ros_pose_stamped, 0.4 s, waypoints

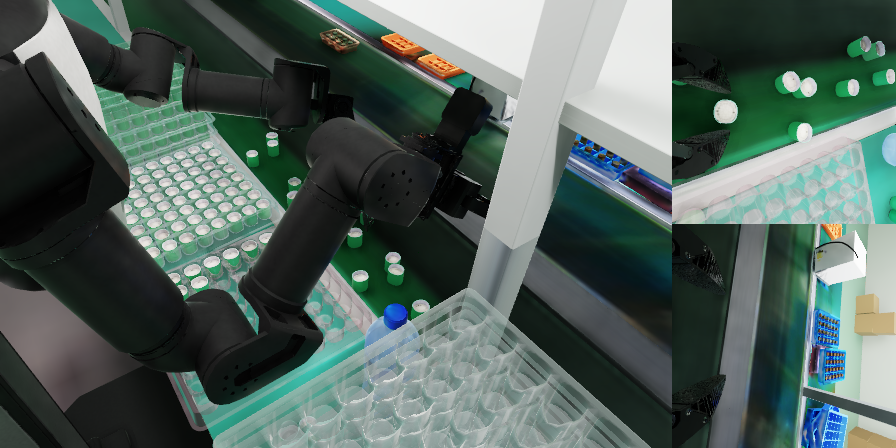R 594 -228 219, 80 11 -59, 15 -99 1, 92. L 495 -9 29, -13 -48 -87, -97 26 0, 44. Camera 51 -633 756, 39 62 -68, 84 -54 -1
right_pose: {position: {x: 0.5945, y: -0.2280, z: 0.2193}, orientation: {x: -0.890, y: -0.067, z: -0.449, w: 0.030}}
right_gripper: {position: 0.0924}
left_pose: {position: {x: 0.4949, y: -0.0094, z: 0.0287}, orientation: {x: 0.589, y: -0.766, z: 0.157, w: 0.205}}
left_gripper: {position: 0.0445}

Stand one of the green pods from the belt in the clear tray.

left_pose: {position: {x: 0.4942, y: -0.0099, z: 0.0212}, orientation: {x: 0.588, y: -0.766, z: 0.157, w: 0.205}}
left_gripper: {position: 0.0189}
